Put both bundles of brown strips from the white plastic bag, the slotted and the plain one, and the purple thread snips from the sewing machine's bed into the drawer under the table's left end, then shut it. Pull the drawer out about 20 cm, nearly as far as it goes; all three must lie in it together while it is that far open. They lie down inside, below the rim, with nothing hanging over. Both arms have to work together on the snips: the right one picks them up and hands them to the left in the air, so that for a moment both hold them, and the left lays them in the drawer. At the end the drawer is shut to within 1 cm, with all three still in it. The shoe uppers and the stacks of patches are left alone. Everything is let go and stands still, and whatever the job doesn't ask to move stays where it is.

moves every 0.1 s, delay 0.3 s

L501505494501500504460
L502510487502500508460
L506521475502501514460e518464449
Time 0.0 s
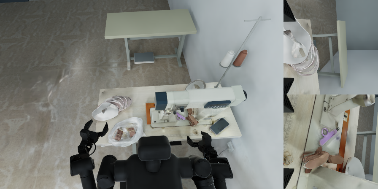C556 R592796354478557579596498527108e589747219 L419764374523527594597501476108e427780240

L508527468503501520460e522451441
L508538461501500522460
L508538460502500521460
L508539456503500524466e523451467
L508542453504500527480e506446471
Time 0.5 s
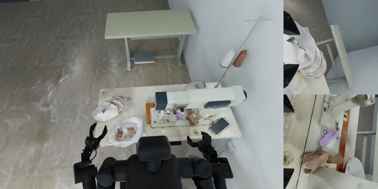C556 R592796354478557579596498527108e589747219 L420770364516524596593529478056e434767223

L510546449503501528490
L509545449503500528500
L507547454504499528500e499479492
L507551458504500528500e496490497
L506556471505500528500
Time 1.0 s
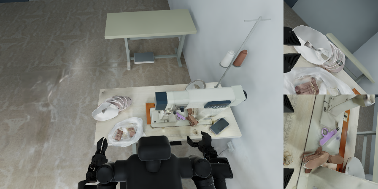C556 R592796354478557579596498527108e589747219 L422788343504518598567573484016e444747209

L504559482505500528500
L501557499506499527500e499536515
L500555508506499526500e493539520
L503541511504500515500
L502530509501500505500
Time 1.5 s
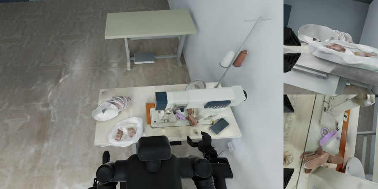C556 R592796354478557579596498527108e589747219 L424814327498506600519598495016e445749210

L500515505e488508506
L500505502e489501501
L502501499
L501501499
hold
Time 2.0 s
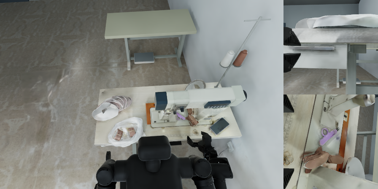C556 R592796354478557579596498527108e589747219 L425829331497500600500600500016e442761216

hold
L506499509
L511497519
L512495528e489507506
L509495531e480508508
L508497523
L505497515
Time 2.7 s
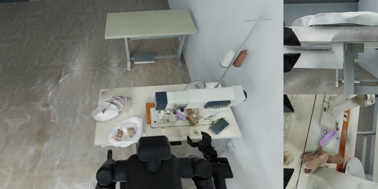C556 R592796354478557579596498527108e589747219 L427829335496501600500600499016e441762217

L500499507500500500484e488501503
L500499503501500500484e488499501
L502501500500501500490
L502501500500500500492
L502501500499500500491
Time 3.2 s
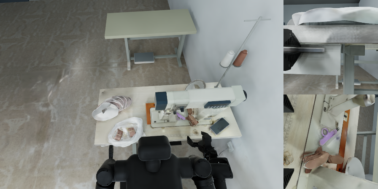C556 R592796354478557579596498527108e589747219 L429828343497500600500600500010e435764220

L502501500499500500491
L503501490
L503500481
L505500462e486476487
L505500449e482469485
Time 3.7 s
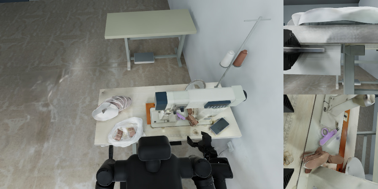C556 R592796354478557579596498527108e589747219 L429828343496500600499600500009e434762219

L507501442
L506501441
L506501441e492474490
L506501441e488476493
L506501445
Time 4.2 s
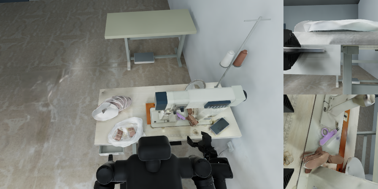C556 R592796354478557579596498527108e589747219 L430828322496500600499600500009e430752214

L506501448
L504501462
L503501475e494494500
L502501489500501500516e491498502
L502501496500501499516
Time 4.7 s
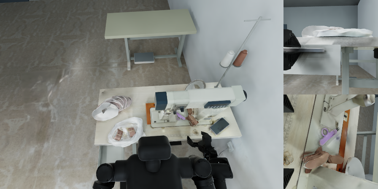C556 R592796354478557579596498527108e589747219 L431828295496500600499600500009e428742210

L501500499500500500513
L499499501500500500505
hold
hold
hold
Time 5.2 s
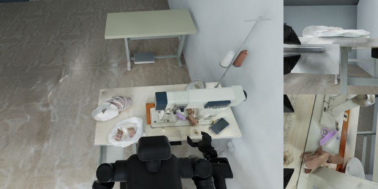C556 R592796354478557579596498527108e589747219 L432829290497500600500600500022e426741211

hold
L500493491
L501486482500501501500
L503473488492511505500
L503462500486520509500
L505456515484525510536
L510458524483526510536
L516463537484526510528
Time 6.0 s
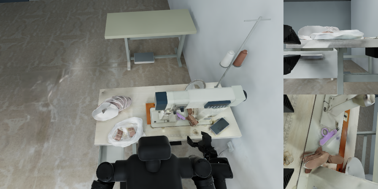C556 R592796354478557579596498527108e589747219 L432821287507508599495600493022e421729211

L519469545484526509511
L522471550484525508500e465448553
L522472550485524509500e475455550
L523473548486521509500
L521474546487519510500
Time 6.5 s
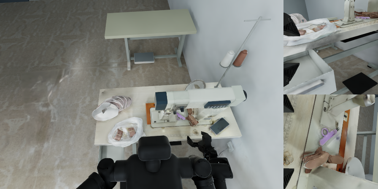C556 R592796354478557579596498527108e589747219 L438805303543541580469590470058e400695228

L522476546488517512500
L521479547488516514500
L522483546489515515500e464530540
L521486545490514516500e458548552
L519490543491512515500
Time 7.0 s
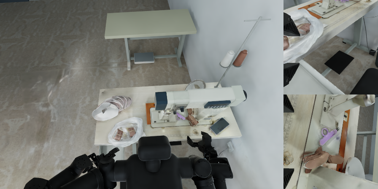C556 R592796354478557579596498527108e589747219 L448795325552570549443571458058e390685249

L518493541492510514500
L517496536492508512500
L518497533492507511500
L518500533490508513500
L521501535489509514500
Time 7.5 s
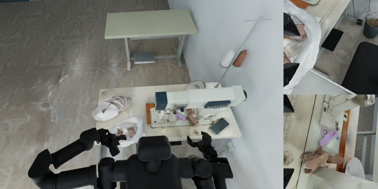C556 R592796354478557579596498527108e589747219 L457792341537590524420544460058e375707275

L522500536488509514500
L521501534487510515500e548507579
L516502529492507511500e532482558
L508501525497503509500
L503502512498501504500
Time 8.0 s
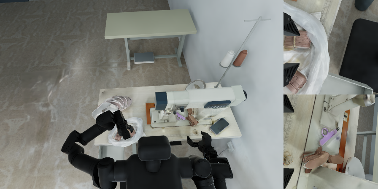C556 R592796354478557579596498527108e589747219 L468793357511599498405510470058e390748316

L501501505
L499500502
hold
hold
hold
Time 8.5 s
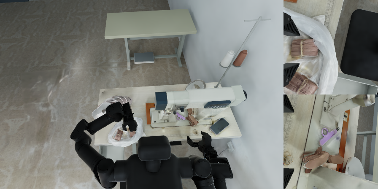C556 R592796354478557579596498527108e589747219 L472793365502600493403500475058e400744331

L502513500
L504526500500499500500
L503534498e498496500
L501534498e497490502
L497524501
L498516500
L500507500500500500460
